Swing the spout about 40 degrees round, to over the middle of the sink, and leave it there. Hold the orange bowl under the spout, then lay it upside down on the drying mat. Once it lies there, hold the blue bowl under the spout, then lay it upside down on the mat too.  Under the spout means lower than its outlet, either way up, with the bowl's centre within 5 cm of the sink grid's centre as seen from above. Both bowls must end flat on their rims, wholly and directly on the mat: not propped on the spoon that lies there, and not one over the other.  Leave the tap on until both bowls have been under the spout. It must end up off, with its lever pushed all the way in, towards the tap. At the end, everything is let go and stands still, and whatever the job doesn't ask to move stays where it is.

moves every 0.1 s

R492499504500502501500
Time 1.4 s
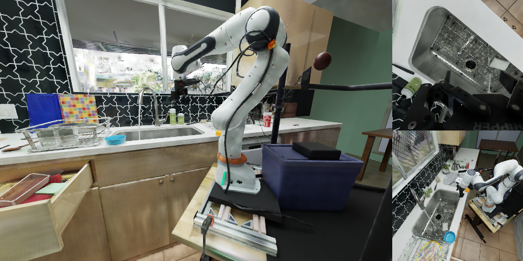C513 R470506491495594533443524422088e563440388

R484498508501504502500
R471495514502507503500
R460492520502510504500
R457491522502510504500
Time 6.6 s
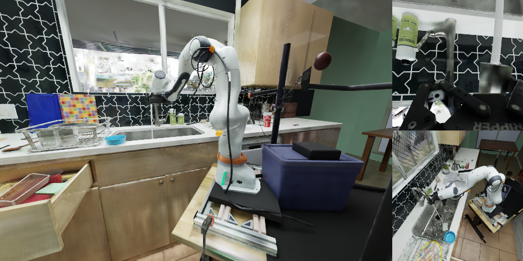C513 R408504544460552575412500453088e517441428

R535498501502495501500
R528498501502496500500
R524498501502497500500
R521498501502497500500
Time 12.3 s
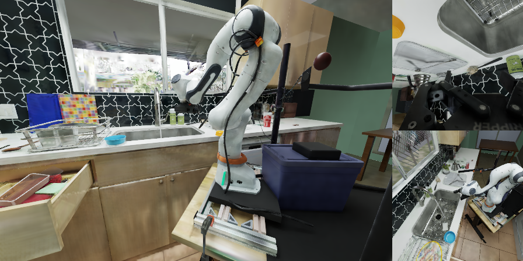C513 R496525512528565571409494541088e554438387

R536511485496514502500
R539513484495516502500
R545516482494518503500
R534512486495514503500
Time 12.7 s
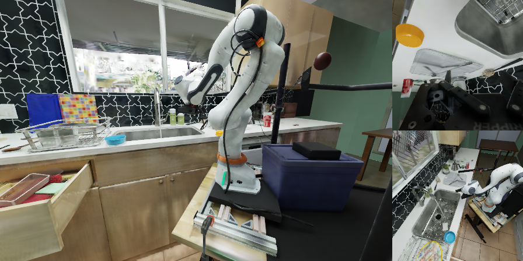C513 R507529509536568564416495554088e556439384

R536512485495514503500
R539513484495516503500
R544516482494518503500
R534512485495514503500
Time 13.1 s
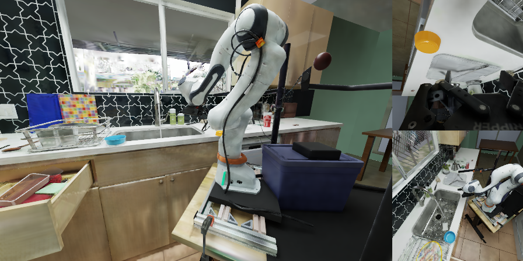C513 R517533506543571556424495565088e556440382

R534513485495515503500
R537514483494516503500
R543516482494518503500
R533512485495514503500
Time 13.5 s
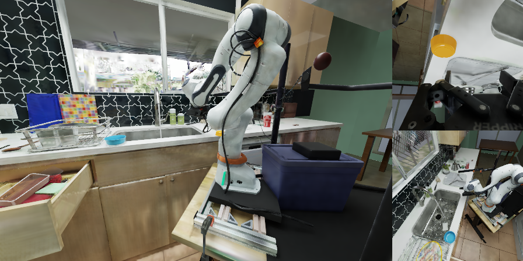C513 R528537503549574547434496575088e557440381

R531512485495513503500
R528511485495513503500
R527510485495513502500
R524509487496511502500
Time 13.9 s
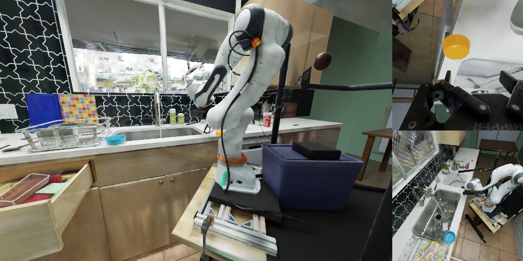C513 R536540501552576539442497582088e556440380

R520508488496510502500e505501500
R515506489497508502500e506501501
R513505490497507502500
R510504491497506501500
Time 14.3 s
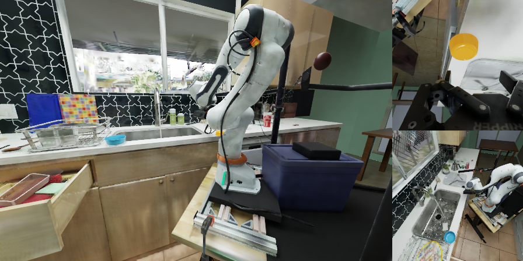C513 R540542499553578534447498585088e557440381

R510503491497506501500
R510503491497506501500
R510504491497506501500
R509504491497506501500
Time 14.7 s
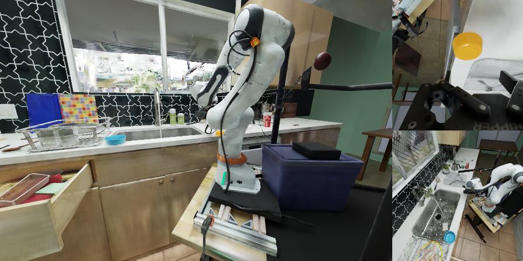C513 R543543499554578532450499587088e557440381

R507503492497505501500
R505502493497504501500
R504502493498504501500
R503501493498503501500
R503501493498503501500
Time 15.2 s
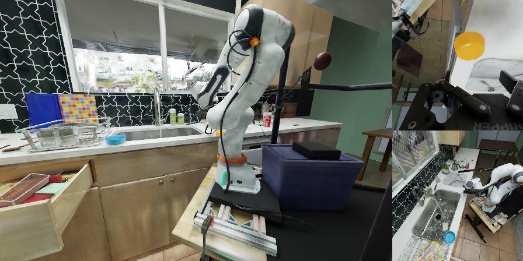C513 R544544498554578531452499587088e557440381

R503501494498503501500
R502500495498502501500
R501499497
R501499498
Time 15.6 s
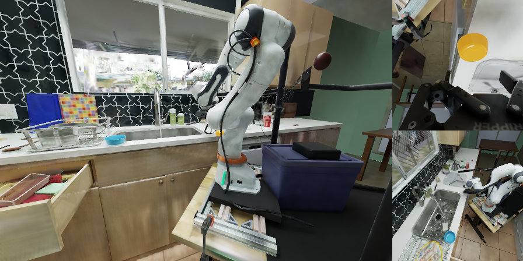C513 R544544497554579529454499589088e558440381

hold
hold
hold
hold
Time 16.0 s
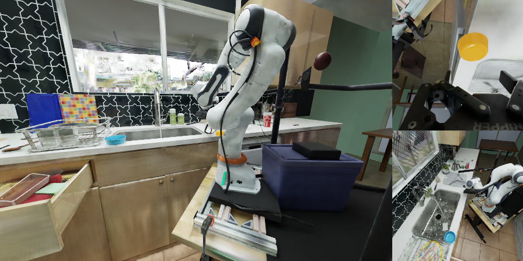C513 R544544496554579529454500589088e558441380

hold
hold
R501505502
R503510503
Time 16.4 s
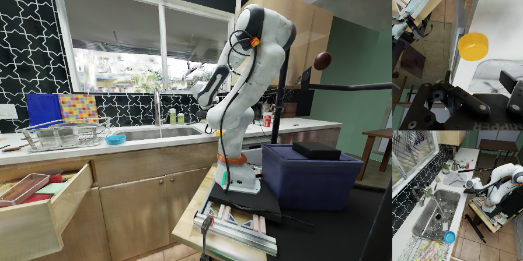C513 R545544496554579528454500589088e558441380

R505522506
R507531509
R506528511
R505529512
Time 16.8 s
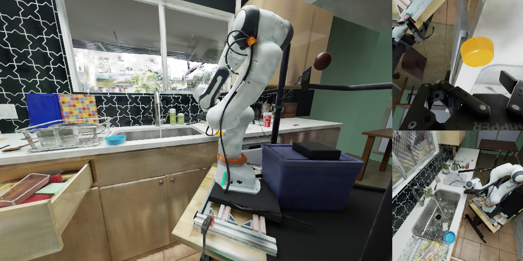C513 R547550496554580526454502589088e556439383

R503527512
R502526512
R502522511
R501520510
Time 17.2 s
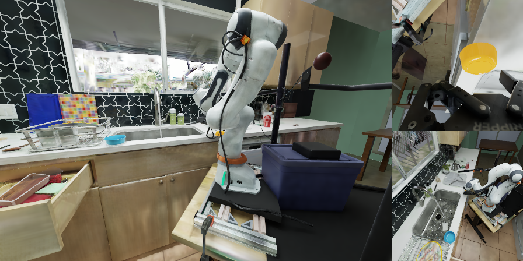C513 R548555497554580526454502589088e553438388

R500518509
R499517508
R499517508
R499515507
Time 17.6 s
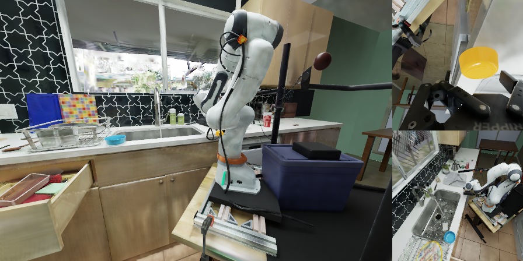C513 R549558498554580526454502589088e552437391

R499515507
R499515507
R498513506
R498511506
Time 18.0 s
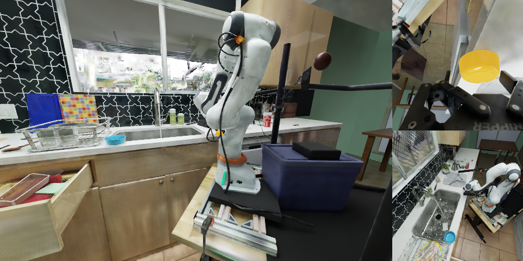C513 R549560498555580526454502589088e550436393

R498509506
R498508506
R498507506
R497507506
